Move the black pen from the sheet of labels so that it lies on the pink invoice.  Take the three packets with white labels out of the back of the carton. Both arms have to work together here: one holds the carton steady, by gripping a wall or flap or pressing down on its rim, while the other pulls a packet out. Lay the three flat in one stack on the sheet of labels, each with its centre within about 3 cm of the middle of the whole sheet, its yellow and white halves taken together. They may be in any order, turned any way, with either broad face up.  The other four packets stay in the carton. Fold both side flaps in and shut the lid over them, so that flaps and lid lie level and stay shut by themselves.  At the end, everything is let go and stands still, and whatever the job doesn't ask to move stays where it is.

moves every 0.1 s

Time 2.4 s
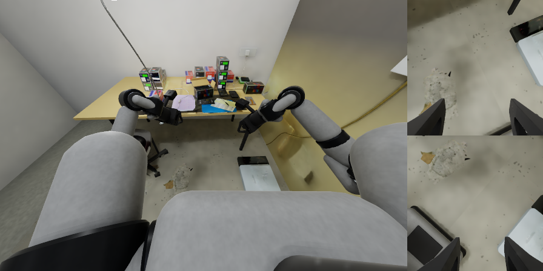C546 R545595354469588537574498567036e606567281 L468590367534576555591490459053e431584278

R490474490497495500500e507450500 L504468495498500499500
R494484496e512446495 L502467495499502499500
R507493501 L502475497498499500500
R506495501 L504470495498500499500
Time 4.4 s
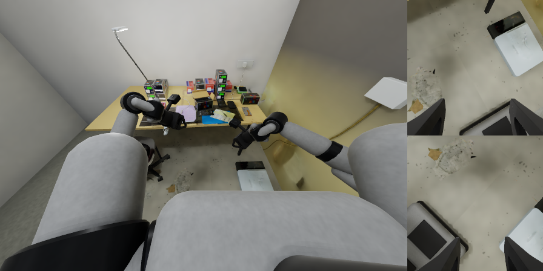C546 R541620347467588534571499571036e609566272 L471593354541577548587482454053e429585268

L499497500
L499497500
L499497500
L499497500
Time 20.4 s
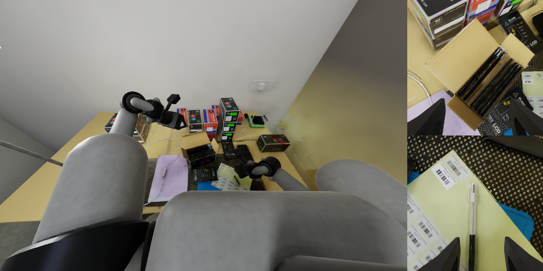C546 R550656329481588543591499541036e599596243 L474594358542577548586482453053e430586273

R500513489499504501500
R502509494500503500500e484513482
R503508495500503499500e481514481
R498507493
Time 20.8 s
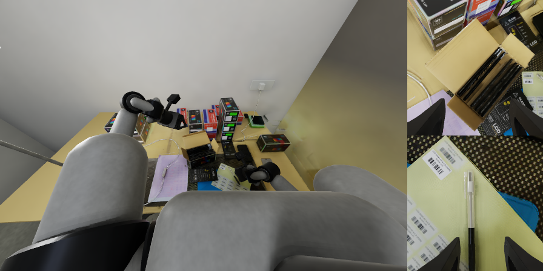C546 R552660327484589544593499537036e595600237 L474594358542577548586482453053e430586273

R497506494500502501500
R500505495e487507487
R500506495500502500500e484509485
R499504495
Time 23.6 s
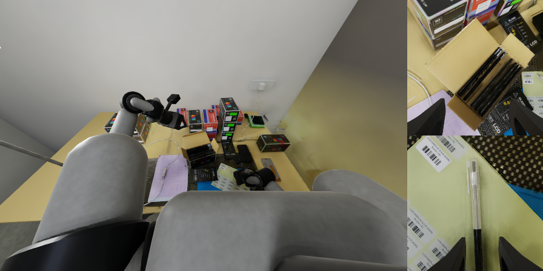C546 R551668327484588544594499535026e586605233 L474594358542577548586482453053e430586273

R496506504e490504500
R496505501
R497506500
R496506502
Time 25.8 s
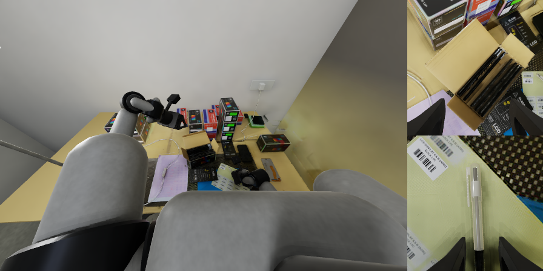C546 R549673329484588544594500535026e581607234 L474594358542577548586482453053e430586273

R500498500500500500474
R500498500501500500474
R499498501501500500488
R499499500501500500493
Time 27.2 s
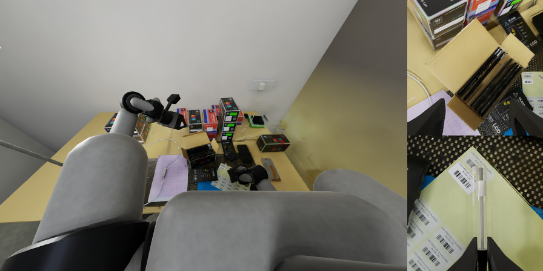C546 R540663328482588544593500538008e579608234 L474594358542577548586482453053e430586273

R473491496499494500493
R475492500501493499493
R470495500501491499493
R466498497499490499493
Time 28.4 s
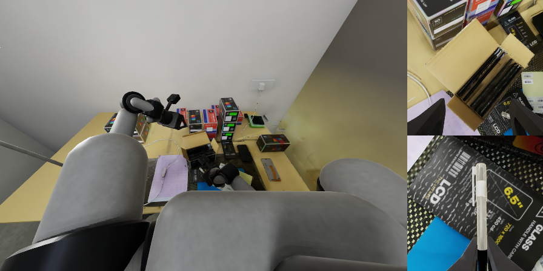C546 R504661322468588535576501566008e571609247 L474594358542577548586482453053e430586273

R479499500500495499493
R481500501501496499493
R473501499501495499493
R463502494500494500493e476501508
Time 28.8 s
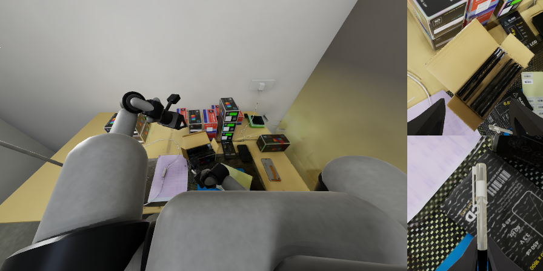C546 R493662321467588533570500571008e566609251 L474594358542577548586482453053e430586273

R478500500500496500493e482501504
R477500499500496500493
R470503494500495499493
R462503491499493500493
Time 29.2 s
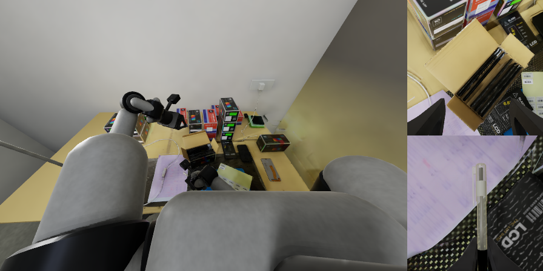C546 R484663318465589530566500575008e559610253 L474594358542577548586482453053e430586273

R478498501501496500493
R479500503501496499493
R473504499501495499493
R468503496500494500493
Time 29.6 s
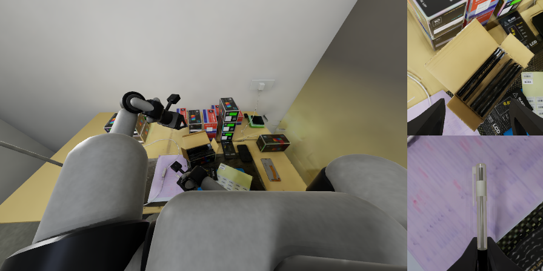C546 R471665317463589528560500580008e552609257 L474594358542577548586482453053e430586273

R480500500501496501493
R488504504
R490510503
R491512501
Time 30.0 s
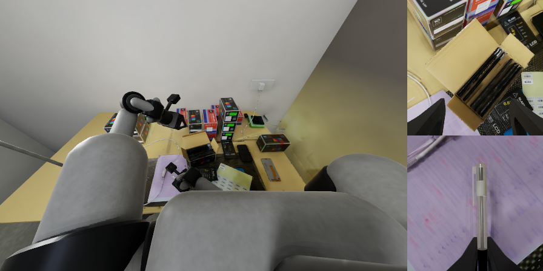C546 R466667317462588528558499581008e548608259 L474594358542577548586482453053e430586273

R494505502e493498503 Le500499500
R496505502
R496507501
R499505502e496498503 Le500499500
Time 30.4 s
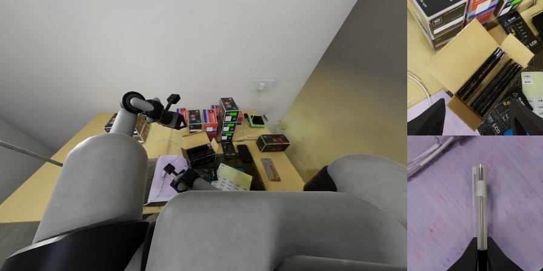C546 R463669317461588527557500582008e546608260 L474594358542577548586482453053e430586273

R500503502
R500505503
R500507504
R501504504e498498505 Le500499500
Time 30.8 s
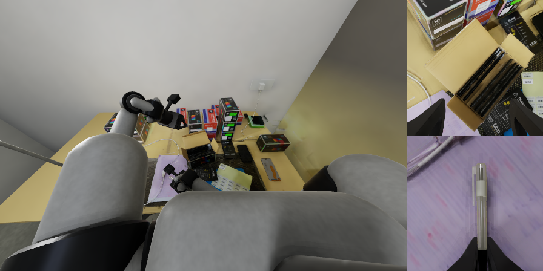C546 R463671317461588528558500582008e545607260 L474594358542577548586482453053e430586273

R500504503
R500505504
R500504503500501499517
R502501504499501499517
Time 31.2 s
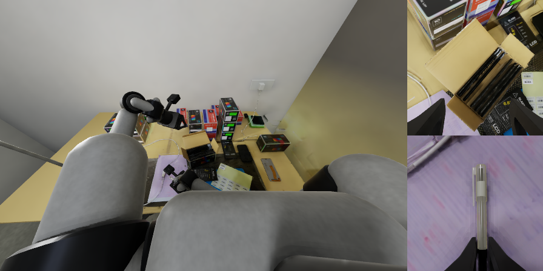C546 R462673318462588528558499582016e545607261 L474594358542577548586482453053e430586273

R501499503499500499513
R502501502
R503501502
R503501501
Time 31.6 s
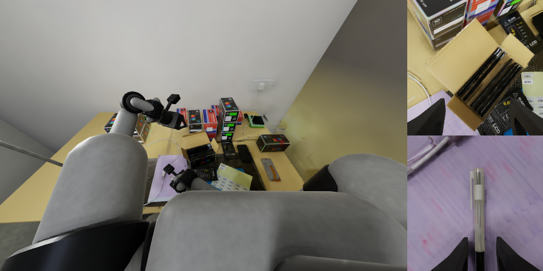C546 R462673318462588528558499582023e544607261 L474594358542577548586482453053e430586273

R502501501
hold
hold
hold
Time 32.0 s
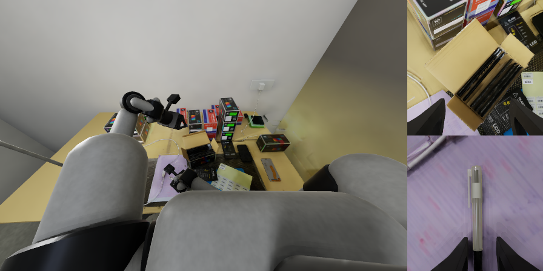C546 R462673318462588528558499582023e545607261 L474594358542577548586482453053e430586273

hold
R503487496500498500500
R505474491500496500500
R511468488501493501494 L495507495496498497500
R518473484501493501494 L490515490492497493500
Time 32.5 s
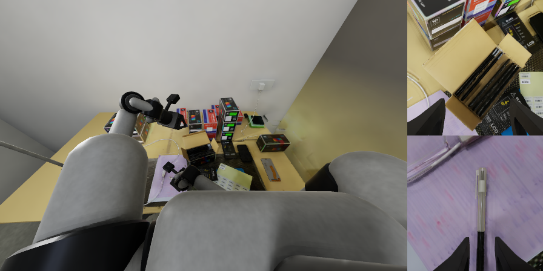C546 R464664316460588526554500584020e549607261 L474594358543577547586481453053e430586273

R523480485501494499500 L487519489490496493500
R524482494502491496500 L487522488489495493500
R525481506504488493500e528480526 L486521487488495492500e488490484
R524481514505490493500 L488517489490496493500e476477483
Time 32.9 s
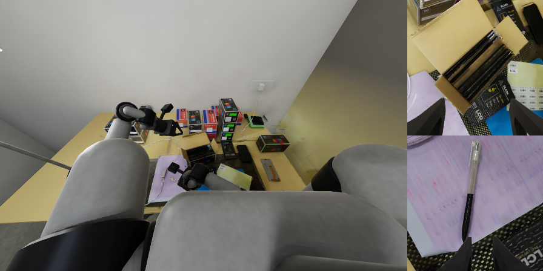C547 R474658314462590523543495590017e561605266 L469603352550577539585464462053e429587266

R522480515505490494500 L486517490491496495500
R524482513504489493500 L489520487489496493500
R524484514504490493500 L490521488489496493500e487487489
R524483518505490493500 L490519491491495494500e484484489
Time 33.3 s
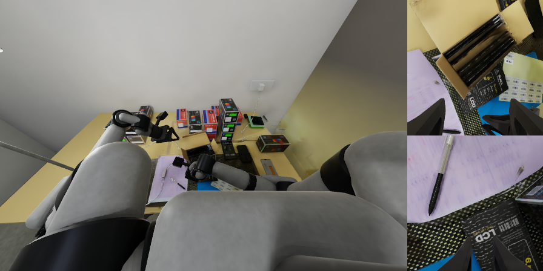C547 R484650321467592524528485595017e570595279 L464612348555577531583451474053e422582261

R525482514504488493500 L493520491491495493500
R525483515504490493500 L495520491492495493500
R525483518505490493500 L500523491493493493500e492494488
R524483515505488493500 L503521494495490492500e491492485
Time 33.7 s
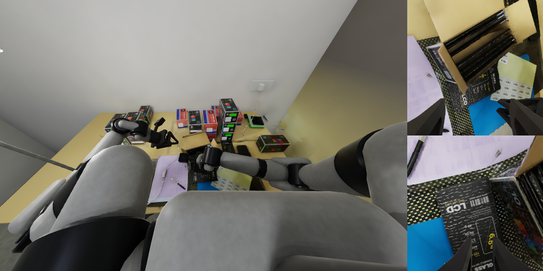C547 R493644328473593524512478597017e578583289 L463619346560574530580441486053e419580257

R523484515505490494500 L499521493495491494500
R519486522505490493500 L501524494495490493500
R516490526505487492500e506455522 L504527495495487492500e498501487
R513492523505490494500e503464516 L505521496496490493500e494493491
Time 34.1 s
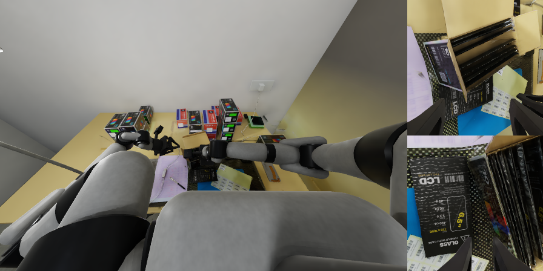C547 R500639337478594527495471596017e582568296 L464628345562570536574433502053e419581253

R506496527504492494500 L503520493495493495500
R499505528503490493500 L503518497496491494500
R497504531505489493500 L504519498496490493500e498497495
R493500531505489495500 L506523494495491493500e496494495
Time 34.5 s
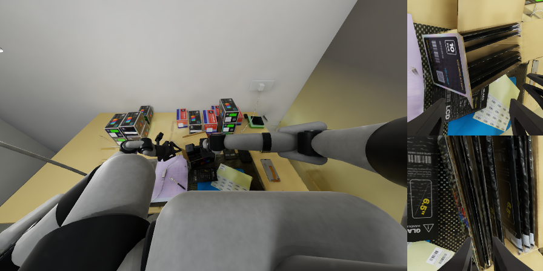C547 R501640349484594529481468593017e578560301 L466635344564566540567427514053e418581250

R493503526504491495500 L501518496496492495500
R495504522503492495500 L500513499497492496500
R494503516502493496500 L503512497497494496500e496493500
R496502512502494497500 L504511496497496496500e493487503
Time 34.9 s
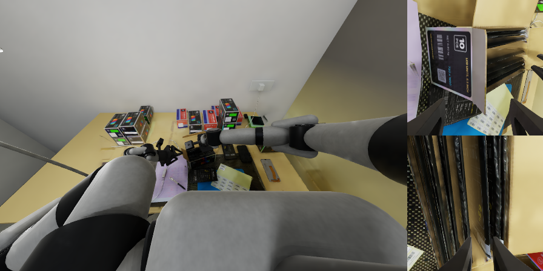C547 R500641359487594532471466589017e572557304 L468642342564564542560424524053e418580249

R497505507501496498500 L498505498
R497508504501497499500 L495496505
R497509502 L499495504
R497509501 L499498502e492484506
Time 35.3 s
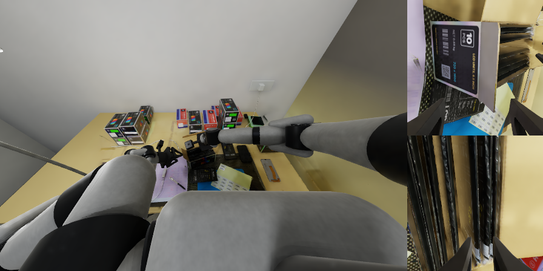C547 R500643362487594533468465588017e570557304 L467642342564564542560424525053e417578250

R497509501500498499500 L499498502e491481507
R497508502 L497498501
R496506501 L498498501
R497506498
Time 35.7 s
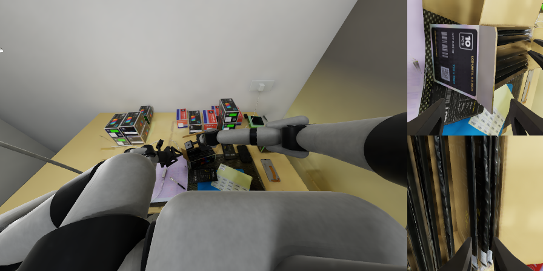C547 R499646363488594533467465588017e568559305 L467642342564564543560424524053e415574251

R498503498 Le495487505
R498502498 Le495487505
R498501498
R499501498 L499499502
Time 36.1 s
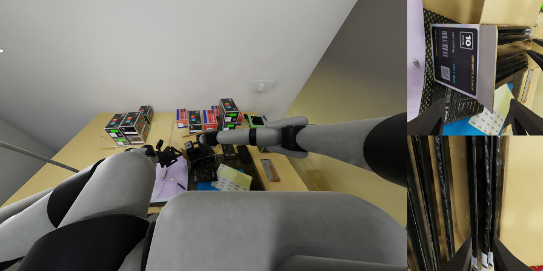C547 R499646363488594533467465588017e568559305 L467642342564564543560424525053e414572252

R498501498
R499501498
hold
hold
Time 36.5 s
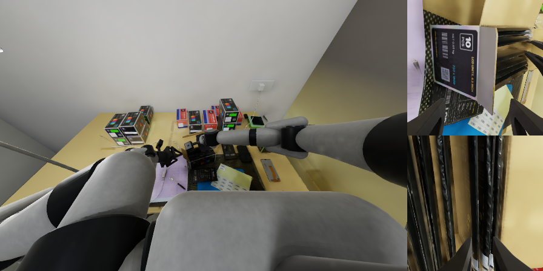C547 R499646363488594532466465587017e568559304 L467642343564564543560424525053e414572253

hold
hold
R500503500 L504503503
R500506500 L506507506
R501507499 L508507507
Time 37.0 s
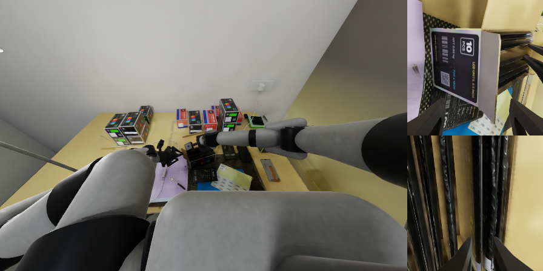C547 R499648362488594532466466588017e568560304 L468644344564563544559423525053e415573254

R500503500 L506503504e502498508
R499501501 L505502503500502500500e500494509
R499502501501499500500 L502501506
R499503501 L502502507
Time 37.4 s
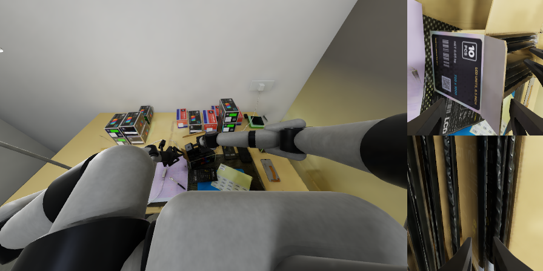C547 R499649362488594532465466588017e567561304 L469645346564564543560424524053e416574257

R500503501 L508502504
R499503501 L508505502
R499502500 L505504502e501496508
L503501501500501500495e499493506
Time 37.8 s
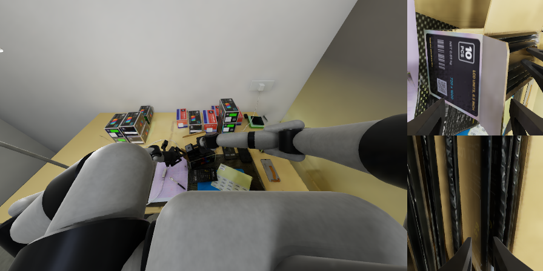C547 R499651362488594531465466588017e567562304 L471647346565564542559423525053e417575258

L499497502501501501495
L496497503501500501495
L497498502501500501495
L498498502501500501495
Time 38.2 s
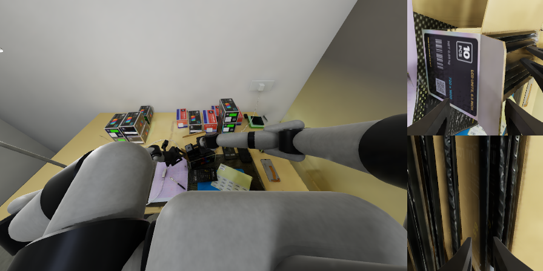C547 R499651362488594532465466587017e567562304 L472647346565563542559423524045e417574259

L499499501500500501495
L500500500500500500495
L500499500500500500495
L500499500500500500495
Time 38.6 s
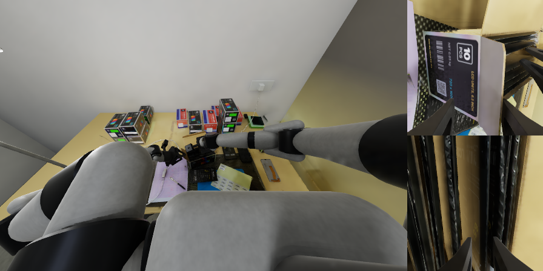C547 R499651362487594532465466587017e567562304 L471647347565564542560423524037e417574259

L500499500500500500495
L501499500500500500495
L501499500500500500495
L500499500500500500495
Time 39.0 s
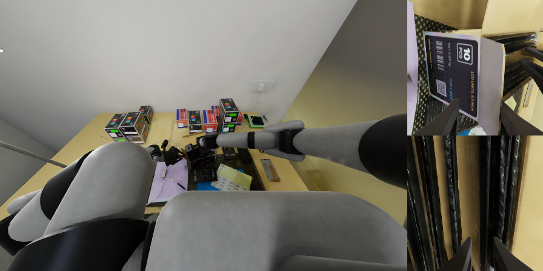C547 R499651362487594532465466587017e567562304 L471647347565564542560423524029e417574259

L500499500500500500495
L500499500500500500495
L500499500500500500495
L500499500500500500495
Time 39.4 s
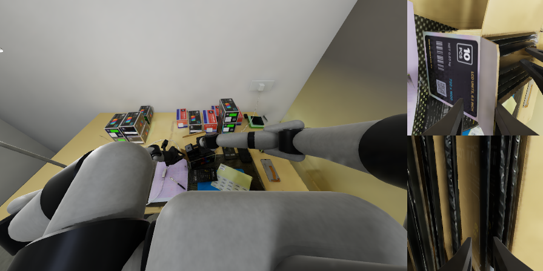C547 R499651362487594532465466587017e567562304 L471647347565564542560423524022e417574259

L500499500500500500495
L500499500500500500495
L500499500500500500495
L500499500500500500495
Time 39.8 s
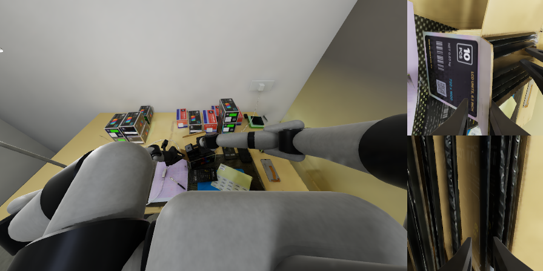C547 R499651362487594532465466587017e567562304 L471647347565564542560423524014e417574259

L500500500500500500495
L500500500500500500495
L500499500500500500495
L500499500500500500495
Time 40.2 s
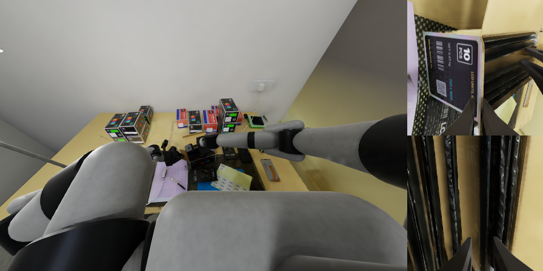C547 R499651362487594532465466587017e567562304 L471647347565564542560423523004e417574259

L500499500500500500495
hold
hold
hold
L500500500500500500509
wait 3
R500500501
R500501501
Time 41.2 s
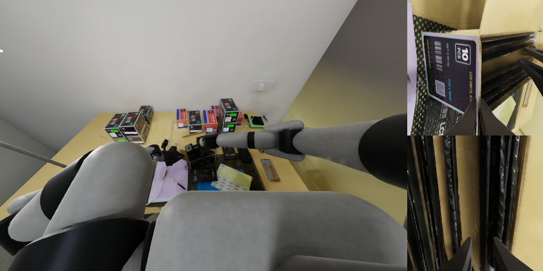C547 R499651363488594532465466587017e567562304 L471647347565563542560423523002e417574259

R500503500
R499504499
R499505499
R499505500
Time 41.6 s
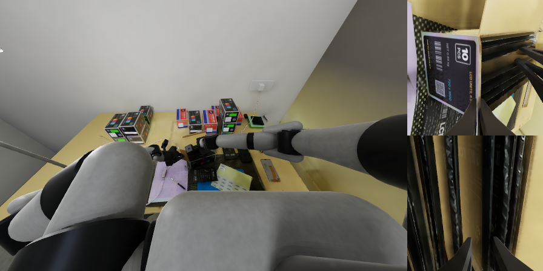C547 R499652363488594532465466587017e566562304 L471647347565563542560423523002e417574259

R499505499
R500505497
R501507494496500499500
R502508492491500497500
